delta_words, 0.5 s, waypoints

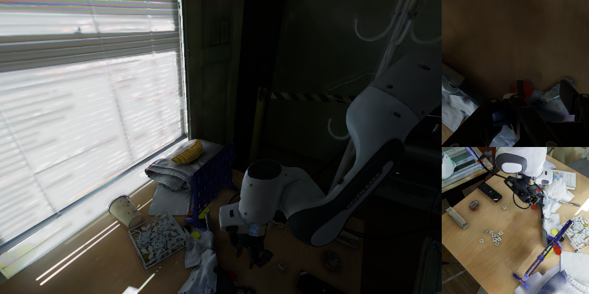R 97 619 359, -2 100 1, 74 2 -67, 45. Camera 697, 2 53 84, 100 -4 0

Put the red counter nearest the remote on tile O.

R left 27 down 12 near 1 tipright 1
